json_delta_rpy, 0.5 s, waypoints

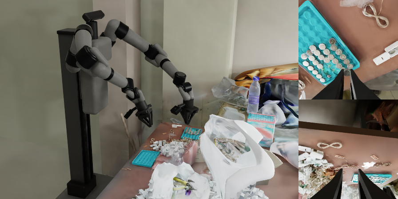R 351 -90 75, 42 5 -91, -11 99 0, 21. L 515 50 55, 0 0 -100, -85 53 0, 9. Camera 927 -1648 819, -33 88 -34, 94 35 0

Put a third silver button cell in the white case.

{"right": {"position": {"x": 0.0, "y": -0.2, "z": -0.1}, "rotation": {"roll": 0.0, "pitch": 0.1, "yaw": -0.1}, "grip": 0.24}, "left": {"position": {"x": -52.6, "y": 13.4, "z": 8.3}, "rotation": {"roll": -0.2, "pitch": 0.3, "yaw": -21.3}, "grip": 0.04}}
